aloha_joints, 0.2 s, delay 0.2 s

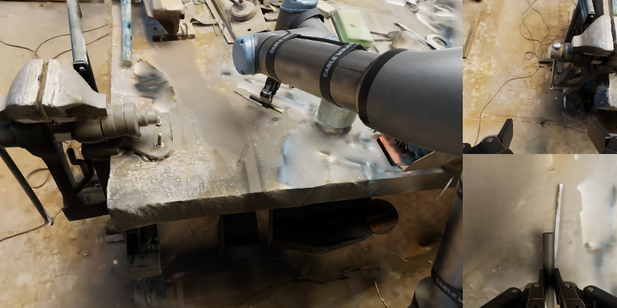R joints -85 -120 -90 -61 90 -41, 659 -389 36, -1 0 -100, 71 -71 0, 14. L joints -45 -53 -111 -86 70 41, 375 366 369, 46 -3 -89, 1 -100 3, 87. Camera 76 0 699, 52 -28 -81, -29 -95 14
[-0.779, -0.934, -1.945, -1.503, 1.216, 0.709, 1.00, -1.489, -2.090, -1.571, -1.057, 1.571, -0.712, 0.16]

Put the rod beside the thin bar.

[-0.779, -0.934, -1.945, -1.503, 1.216, 0.709, 1.00, -1.489, -2.059, -1.540, -1.114, 1.571, -0.712, 0.00]
